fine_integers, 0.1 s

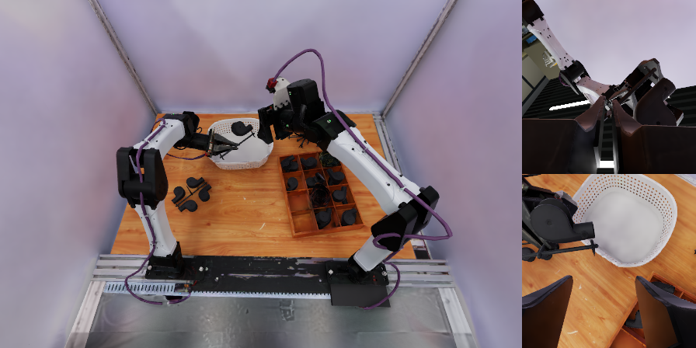R 373 -4 309, 58 62 -52, 66 -74 -14, 66. L 356 109 244, -7 -98 -21, 90 -15 41, 4. Camera -110 -2 853, 51 3 -86, 2 -100 -2
37309,-353,30886,-22719,-7721,-11854,6626,35560,10941,24394,16047,9479,-8579,382

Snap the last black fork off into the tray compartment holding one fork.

37720,5210,36721,-20157,-8530,-13235,6700,35540,10948,24397,16028,9500,-8589,0
